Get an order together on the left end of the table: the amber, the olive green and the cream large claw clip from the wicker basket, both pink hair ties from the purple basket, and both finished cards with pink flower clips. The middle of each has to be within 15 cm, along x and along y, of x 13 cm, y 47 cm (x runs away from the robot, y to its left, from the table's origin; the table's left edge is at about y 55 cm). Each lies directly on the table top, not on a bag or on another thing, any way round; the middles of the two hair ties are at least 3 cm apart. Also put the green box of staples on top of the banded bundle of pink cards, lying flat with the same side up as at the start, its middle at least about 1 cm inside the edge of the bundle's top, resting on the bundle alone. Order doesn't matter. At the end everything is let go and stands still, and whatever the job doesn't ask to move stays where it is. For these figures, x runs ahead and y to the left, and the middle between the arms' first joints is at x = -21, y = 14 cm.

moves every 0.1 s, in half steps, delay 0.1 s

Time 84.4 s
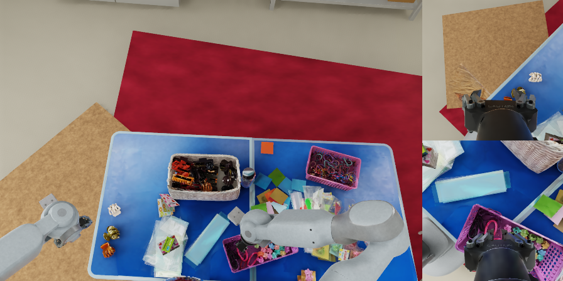C564 R536848312502600497572500569018e601712296 L392820318485599506575508566080e351709248

R499512497500498500500e475480524
R501512496e467472529
R506510502
R504512501
R501510498e470480524
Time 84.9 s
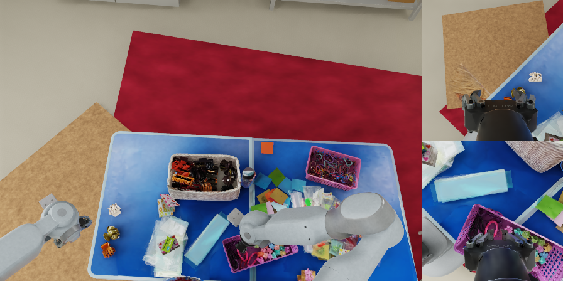C564 R536851312502600497572500570018e596709300 L392820318485599506575508566080e351709248

R501510498e461472530
R505508503
R504512501
R501510498e474488519
R502510497e467484521
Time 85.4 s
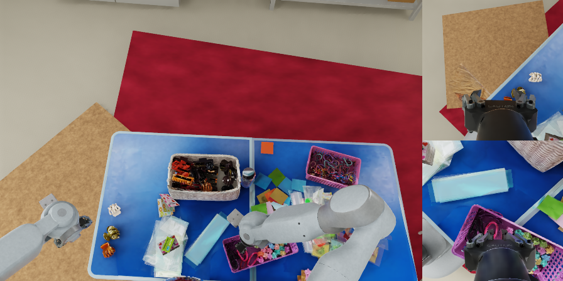C564 R536853311502600497572500570018e591707304 L392820318485599506575508566080e351709248

R505508503
R504512501
R501508498
R502506497e477490514
R501506498e473488516
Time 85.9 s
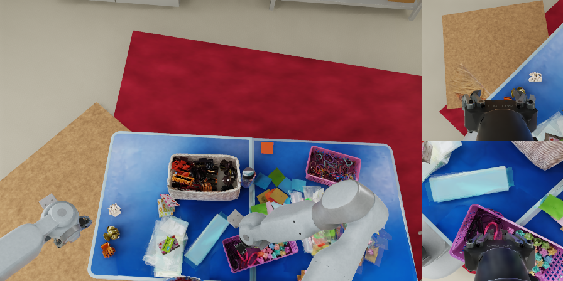C564 R536855311502600497572500570018e586705307 L392820318485599506575508566080e351709248

R503506502
R502506501
R501506498
R499506497
R499508497e483498508
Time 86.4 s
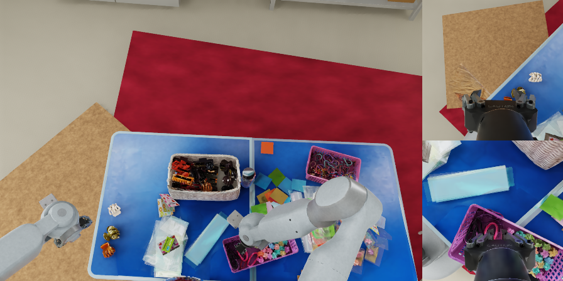C564 R536857312502600498572500570018e583704309 L392820318485599506575508566080e351709248

R501508498e482496510
R500500500
hold
hold
hold
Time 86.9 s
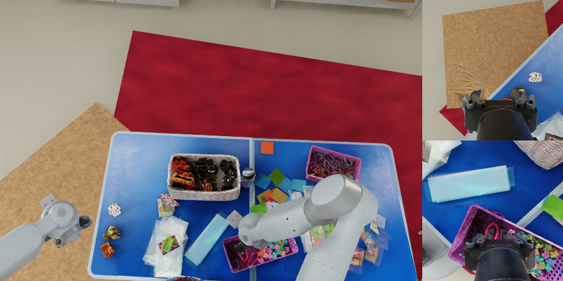C564 R536857312502600497572500570017e581703310 L392820318485599506575508566080e351709248

hold
R500498500
R500498500500500500483
R500498500500500500483
R501500498500500500491
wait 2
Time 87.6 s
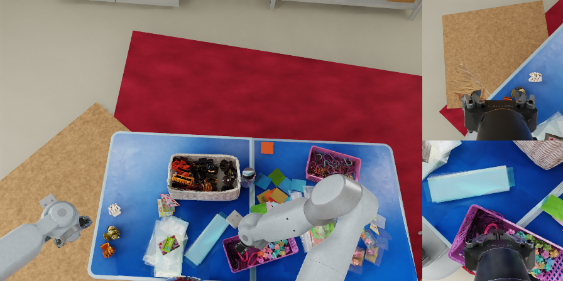C564 R536857312502600497572500570005e581703310 L392820318485599506575508566080e351709248

hold
R500488500
R500478500
R500458500
R500442500
R499444502
R497452501e497450491
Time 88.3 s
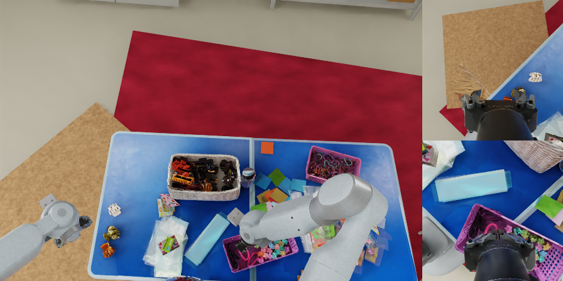C564 R536848312503600497572500570005e583696308 L392820318485599506575508566080e351709248

R497468498e488460497
R499480502
R501492498
hold
hold
